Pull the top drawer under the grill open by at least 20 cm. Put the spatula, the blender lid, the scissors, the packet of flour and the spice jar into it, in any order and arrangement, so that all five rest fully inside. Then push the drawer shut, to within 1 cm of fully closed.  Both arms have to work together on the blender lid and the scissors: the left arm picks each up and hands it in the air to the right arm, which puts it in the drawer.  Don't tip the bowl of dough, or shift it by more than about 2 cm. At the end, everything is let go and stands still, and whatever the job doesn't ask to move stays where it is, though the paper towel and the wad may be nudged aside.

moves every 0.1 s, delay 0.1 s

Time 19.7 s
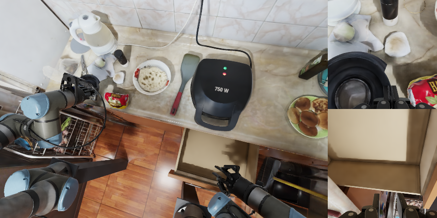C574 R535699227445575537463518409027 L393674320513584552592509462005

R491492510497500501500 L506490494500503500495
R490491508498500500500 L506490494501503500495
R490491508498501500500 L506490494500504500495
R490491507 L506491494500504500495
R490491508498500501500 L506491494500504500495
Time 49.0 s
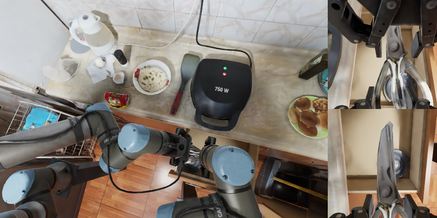C574 R520671243494600501475500403048 L506671249552585490479501402045

L500492500
L501495500
L500497500
hold
hold
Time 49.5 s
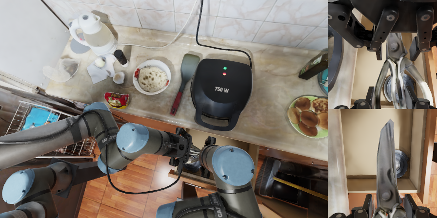C574 R520671243494600501475500403048 L506669249552585490479501402045

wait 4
R500500500500500500460
R500500500500500500460
R500500500500500500460
R500500501500500500465
R500500501500500500465
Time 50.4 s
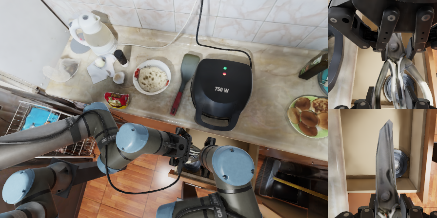C574 R520671243494600501475500403035 L506669249552585490479501402045

R500500501500500500465
hold
hold
L500499500499500500514
L500499500499500500510
L500499499499500500510
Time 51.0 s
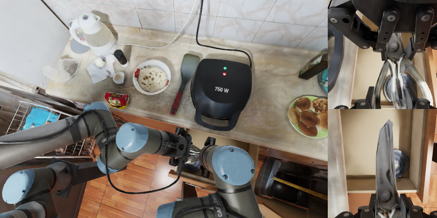C574 R520671243494600501475500403035 L506669249552585490479501402047

L501499500500500500505
L501495501
L501492501
L500488500
L500487500
